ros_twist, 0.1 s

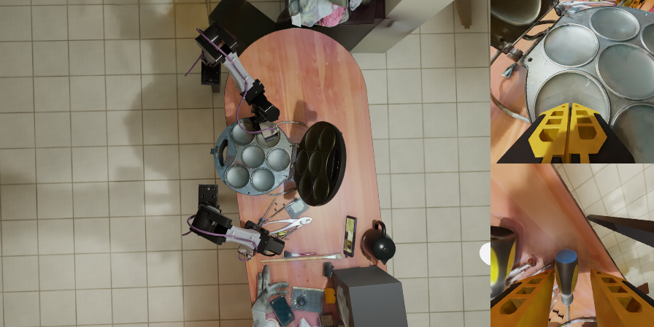R 192 -392 20, -4 2 -100, -88 47 4, 43. L 236 5 74, 28 -65 -71, -92 -39 -1, 0. Camera 88 -131 1990, 3 1 -100, 100 2 3

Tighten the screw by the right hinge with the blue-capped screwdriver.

right_twist: {linear: {x: -0.004, y: 0.002, z: 0.005}, angular: {x: 0.00, y: 0.00, z: 0.00}}
right_gripper: {position: 0.000}
left_twist: {linear: {x: -0.003, y: -0.001, z: 0.001}, angular: {x: 0.00, y: 0.00, z: 0.00}}
left_gripper: {position: 0.000}
